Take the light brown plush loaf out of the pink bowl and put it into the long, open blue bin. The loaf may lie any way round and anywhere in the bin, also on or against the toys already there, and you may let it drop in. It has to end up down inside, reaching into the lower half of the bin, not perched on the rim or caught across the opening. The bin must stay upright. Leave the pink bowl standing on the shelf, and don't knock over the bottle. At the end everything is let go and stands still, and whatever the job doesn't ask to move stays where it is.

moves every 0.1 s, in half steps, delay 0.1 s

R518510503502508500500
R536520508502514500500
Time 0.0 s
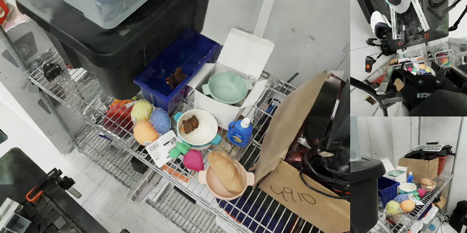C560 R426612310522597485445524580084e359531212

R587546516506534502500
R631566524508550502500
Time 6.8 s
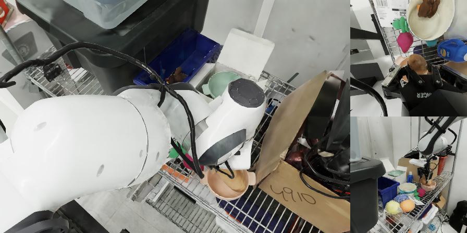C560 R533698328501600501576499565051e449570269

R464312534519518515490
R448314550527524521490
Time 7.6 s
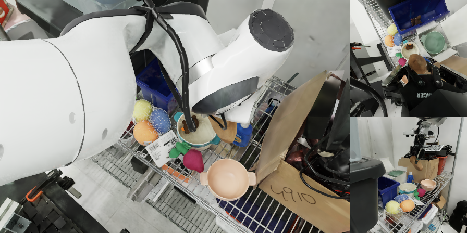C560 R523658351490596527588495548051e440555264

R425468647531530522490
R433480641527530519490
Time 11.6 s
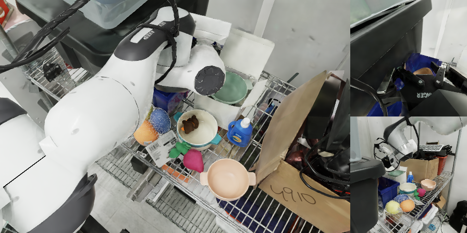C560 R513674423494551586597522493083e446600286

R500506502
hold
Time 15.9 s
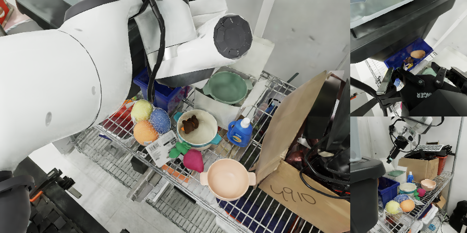C560 R511656391487578561597497525084e442563272

hold
hold
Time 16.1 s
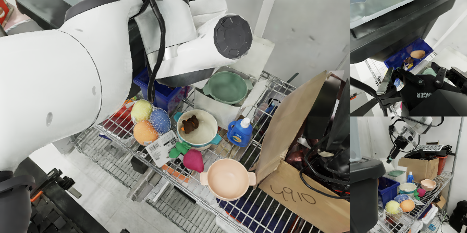C560 R511656392487578562597497525084e442563272

hold
hold
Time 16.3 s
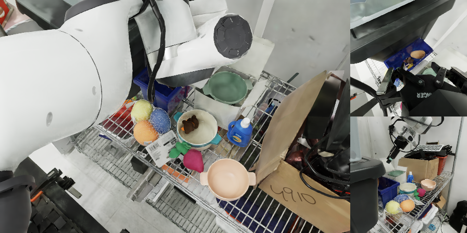C560 R511656392487578562597497525084e442563272

hold
hold
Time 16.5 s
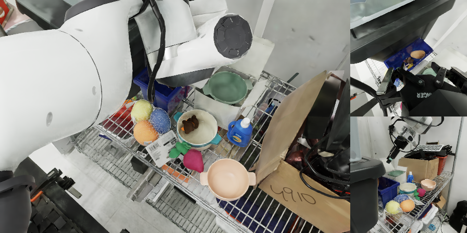C560 R511656392487578562597497525084e442563272

hold
hold
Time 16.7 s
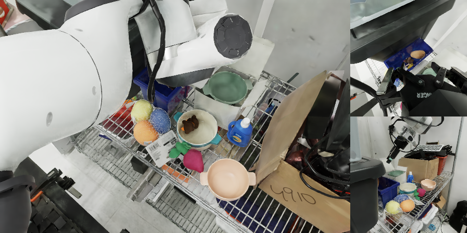C560 R511656392487578562597497525084e442563272

hold
hold
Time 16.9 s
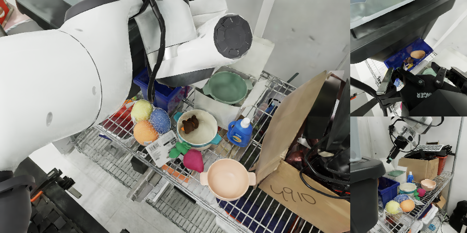C560 R511656392487578562597497525084e442563272

hold
hold
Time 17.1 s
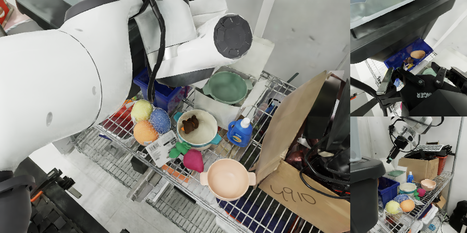C560 R511656392487578562597497525084e442563272

done
